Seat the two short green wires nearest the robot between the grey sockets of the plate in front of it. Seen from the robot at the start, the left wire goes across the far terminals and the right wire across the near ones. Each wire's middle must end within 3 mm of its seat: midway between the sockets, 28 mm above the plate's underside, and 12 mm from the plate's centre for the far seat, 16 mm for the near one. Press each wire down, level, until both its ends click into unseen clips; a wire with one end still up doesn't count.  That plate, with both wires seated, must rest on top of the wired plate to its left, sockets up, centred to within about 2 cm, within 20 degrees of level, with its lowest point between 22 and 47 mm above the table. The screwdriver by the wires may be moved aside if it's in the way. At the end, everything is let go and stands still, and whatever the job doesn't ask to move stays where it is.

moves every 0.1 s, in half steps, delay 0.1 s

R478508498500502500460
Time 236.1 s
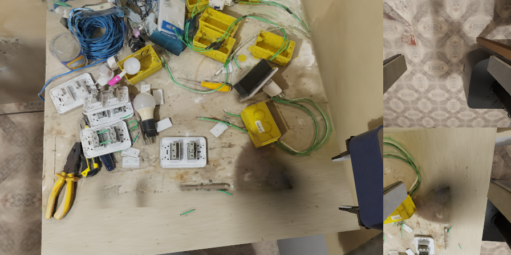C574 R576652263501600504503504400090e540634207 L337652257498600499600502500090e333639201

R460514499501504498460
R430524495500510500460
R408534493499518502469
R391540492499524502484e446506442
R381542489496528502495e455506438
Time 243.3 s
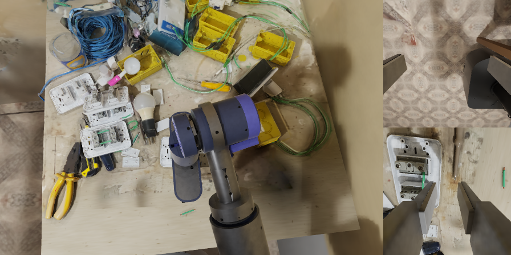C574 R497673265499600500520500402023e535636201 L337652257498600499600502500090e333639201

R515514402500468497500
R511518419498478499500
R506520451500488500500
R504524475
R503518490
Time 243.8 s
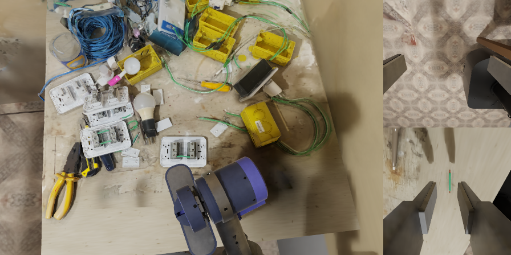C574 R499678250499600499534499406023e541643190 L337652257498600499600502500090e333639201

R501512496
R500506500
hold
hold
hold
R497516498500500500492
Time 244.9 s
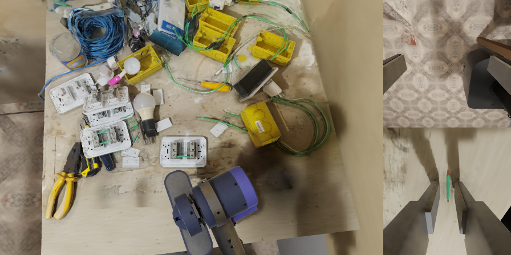C574 R498687249499600500534500406016e543645185 L337652257498600499600502500090e333639201

R500506500
hold
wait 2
R500502500500500500485
R500502500500500500485
R505504497
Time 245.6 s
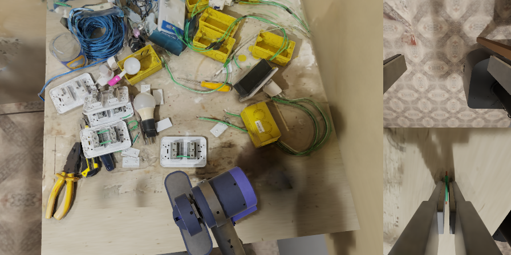C574 R497687249499600500534500406004e543645185 L337652257498600499600502500090e333639201

hold
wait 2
R499480504
R499460507
R498444529500506500498
R495434547500514500498
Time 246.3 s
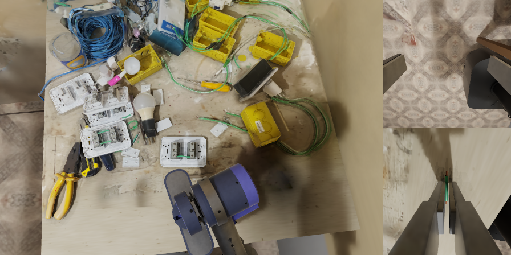C574 R499680251501600499533499406003e540642191 L337652257498600499600502500090e333639201

R492450581500524500498
R491472608500532500498
R490484615502534501498
R490490612502532501498
R492498593500520500498
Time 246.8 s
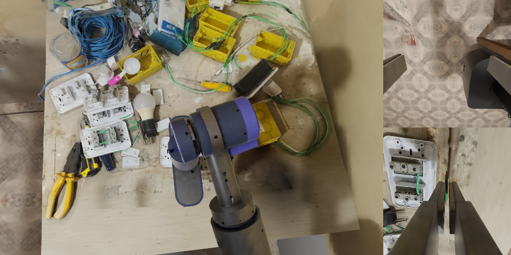C574 R497673278500600499505499400003e533633208 L337652257498600499600502500090e333639201

R493506576500510500498
R495512547
R497516523
R500514510
R500510503
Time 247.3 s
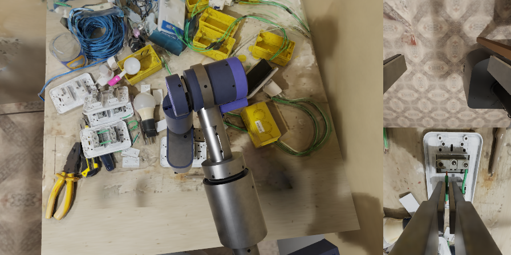C574 R494676288500600499501499400003e531626216 L337652257498600499600502500090e333639201

R499504502
Re509502505
Re512502504
hold
hold
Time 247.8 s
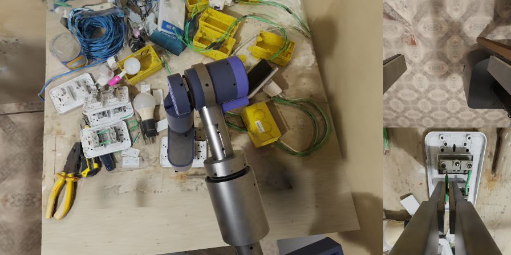C574 R494677289499600499500499400003e532627217 L337652257498600499600502500090e333639201

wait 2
R504506501
R507512501502502501498
R504514498
R501518498
R500516500
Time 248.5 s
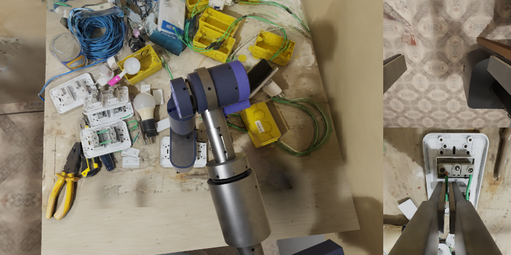C574 R495679289499600500499500400003e533628216 L337652257498600499600502500090e333639201

R500510500
R501506498
hold
hold
hold
R500500500500500500514
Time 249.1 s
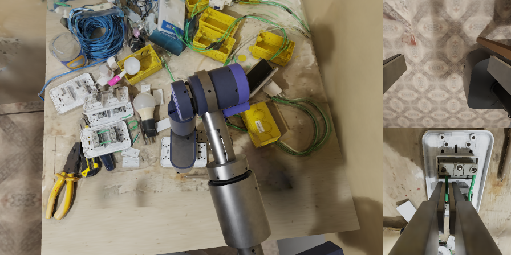C574 R495680289499600500499500400008e533628216 L337652257498600499600502500090e333639201

R500500500500500500512
R502484501498500499508
R503468502498500499505
R519472495501500521540
R534480486502502542540
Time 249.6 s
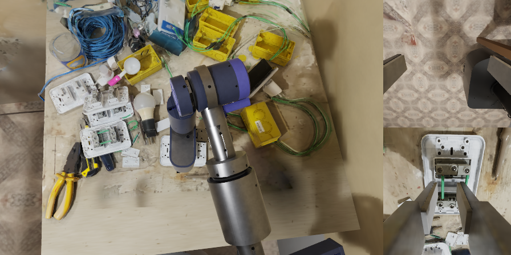C574 R497676288488599500500500400050e536629214 L337652257498600499600502500090e333639201

R538496484500502536523
R530506488500502523500
R515504494498502512500
R504502498
hold
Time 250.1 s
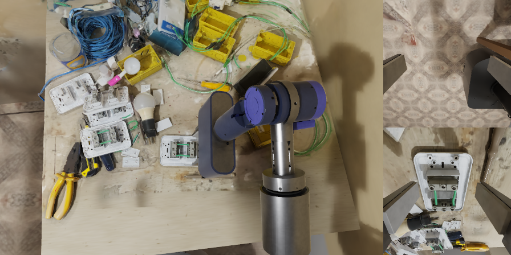C574 R502676286473596499499499400062e542635209 L337652257498600499600502500090e333639201

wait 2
R493514505
R487530510501502498500
R486536504
R490536500
R494520498
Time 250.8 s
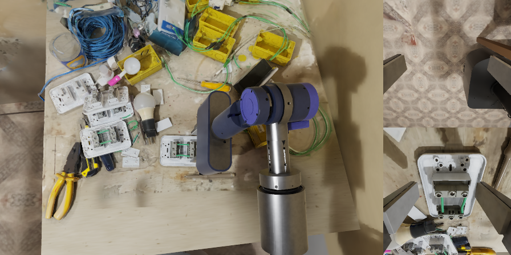C574 R501682288474596501497500400062e542635209 L337652257498600499600502500090e333639201

R498504499
hold
hold
R500500500500500500460
R500500500500500500460
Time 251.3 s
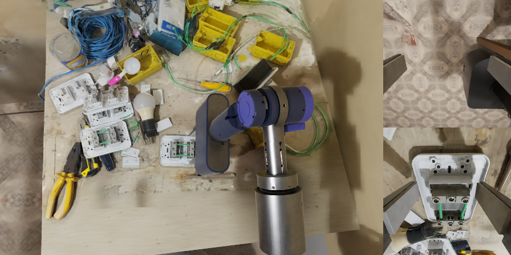C574 R501683288474596500497499400048e542635208 L337652257498600499600502500090e333639201

R500500500502500501460
R500500500500500500460
R500500500500500500460
R497478500
R495454503
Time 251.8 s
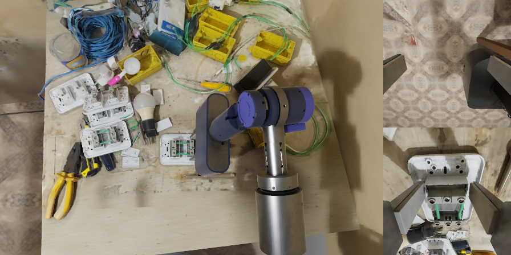C574 R501682287474597500497499400048e541634210 L337652257498600499600502500090e333639201

R484432508499496502490
R473414509498494503490
R433430516497486508490
R400454523497478510490
R384474527496474512490
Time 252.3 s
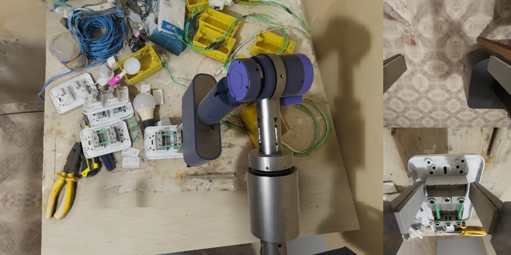C574 R487665291470595495508497400048e534624219 L337652257498600499600502500090e333639201

R381490528494472513490
R384496527494476513490
R385500526494478511490
R411514521498486506490
R436526516
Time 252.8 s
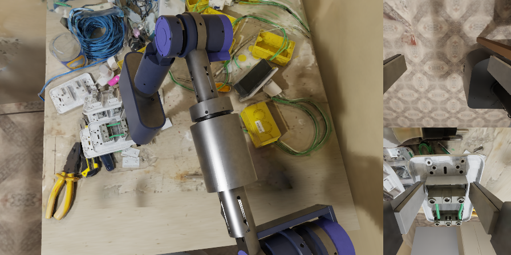C574 R458666298463591483529494404048e524607231 L337652257498600499600502500090e333639201

R465526508
R485520503
R496512502
hold
hold
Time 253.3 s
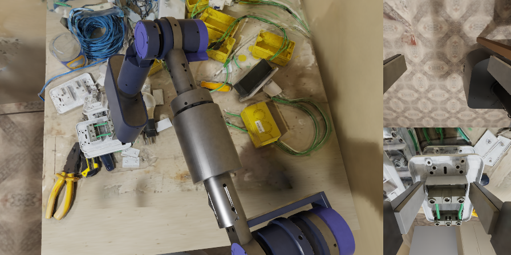C574 R453671298463591483529494405048e522604233 L337652257498600499600502500090e333639201

hold
R498508493500508500490
R497516485500514500490
R498516486500508500490
R498512493
R498506499500500500517
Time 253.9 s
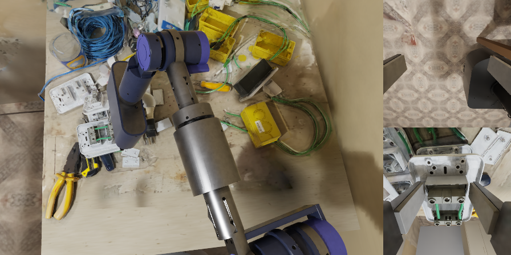C574 R452673296462591485523494403051e521607230 L337652257498600499600502500090e333639201

R500504500499500502517
R500502500500500500511
hold
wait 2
R506482502
R513462506
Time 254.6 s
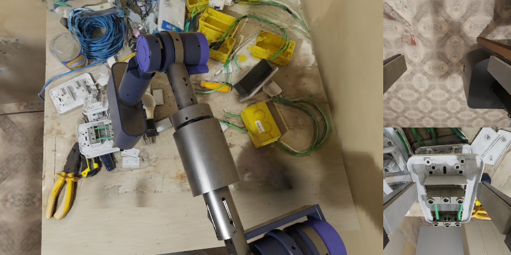C574 R453673296462591485523494403065e522607230 L337652257498600499600502500090e333639201

R523446510
R527436511
R524444509500500500525
R519458508500500500525
R509478505500500500508
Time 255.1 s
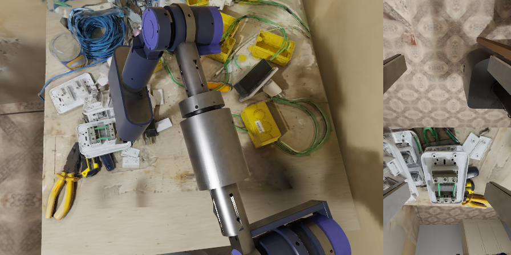C574 R458658298462591485524494403090e522605232 L337652257498600499600502500090e333639201

R502496501
hold
hold
hold
hold
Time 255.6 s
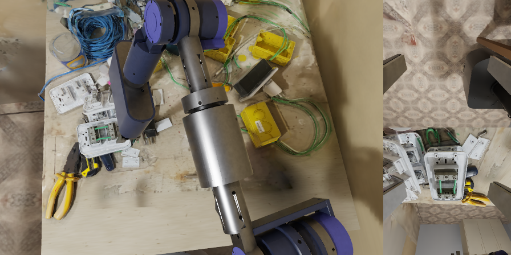C574 R458658298462591485524494403090e522605233 L337652257498600499600502500090e333639201

hold
hold
hold
hold
hold
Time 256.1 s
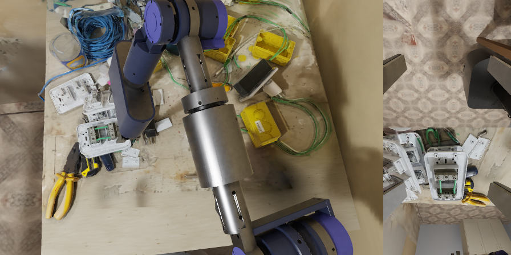C574 R458658298462591485524494403090e522605233 L337652257498600499600502500090e333639201

hold
hold
hold
hold
hold
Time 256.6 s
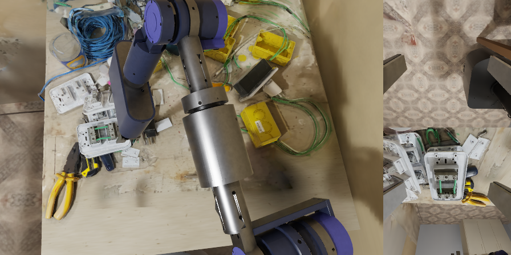C574 R458658298462591485524494403090e522605233 L337652257498600499600502500090e333639201

done
